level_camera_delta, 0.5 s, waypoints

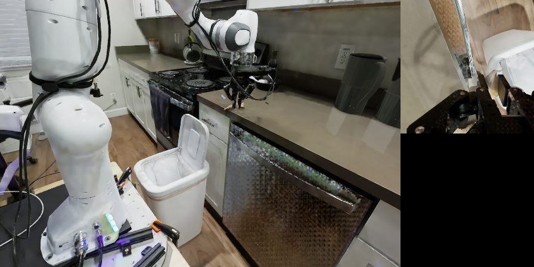R 158 303 806, -1 100 0, -98 -1 -21, 19. Camera 367, 0 48 88, 100 0 0

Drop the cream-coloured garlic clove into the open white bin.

R303559545500518499481
